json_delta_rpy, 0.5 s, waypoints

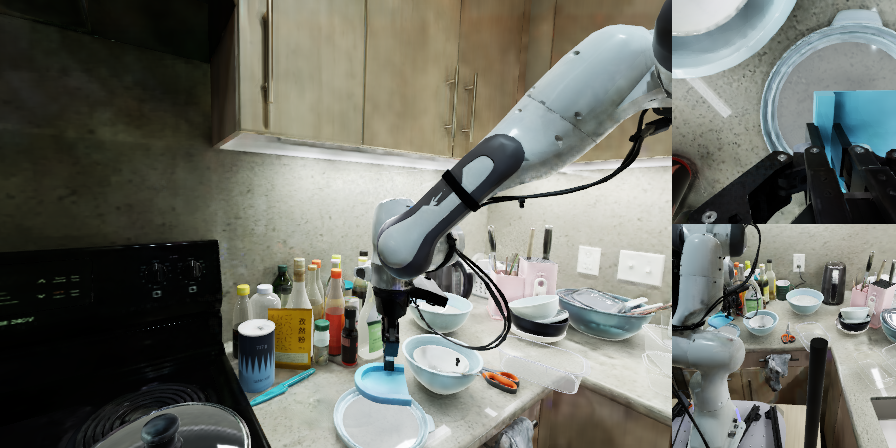R 604 93 105, -2 0 -100, -84 55 2, 13. Camera 135 470 459, 88 -46 -10, -46 -89 2

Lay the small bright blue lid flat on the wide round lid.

{"arm": {"position": {"x": 11.7, "y": 9.6, "z": -13.3}, "rotation": {"roll": 0.2, "pitch": -1.2, "yaw": -0.1}, "grip": 0.00}}
